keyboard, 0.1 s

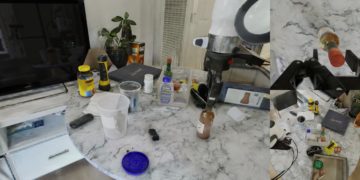R 260 300 529, -1 100 0, -26 0 -96, 54. Camera 458, 0 45 89, 100 0 0

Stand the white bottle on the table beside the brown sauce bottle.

> z8
